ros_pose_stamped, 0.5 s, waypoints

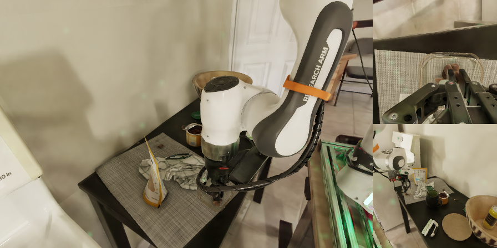R 381 191 48, -2 -1 -100, 30 95 -2, 12. Camera 282 573 542, 38 -76 -54, -91 -42 -4
pose: {position: {x: 0.3814, y: 0.1914, z: 0.0476}, orientation: {x: -0.153, y: -0.988, z: 0.006, w: 0.009}}
gripper: {position: 0.0120}

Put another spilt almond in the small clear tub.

pose: {position: {x: 0.3867, y: 0.1978, z: 0.0527}, orientation: {x: -0.151, y: -0.989, z: -0.001, w: 0.001}}
gripper: {position: 0.0270}
